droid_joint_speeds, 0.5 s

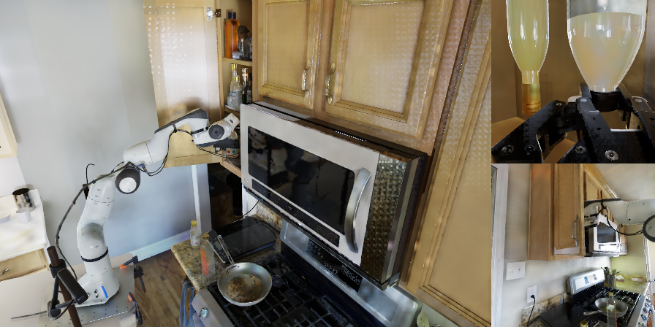R joints 7 24 -7 -57 74 117 -73, 772 230 716, 47 85 -23, -87 49 0, 29. Camera 268 -1373 1243, 31 86 -41, 94 -35 -1

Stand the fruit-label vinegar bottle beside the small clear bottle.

[-0.13, -0.33, -0.02, -0.44, 0.06, -0.13, -0.17, 1.00]
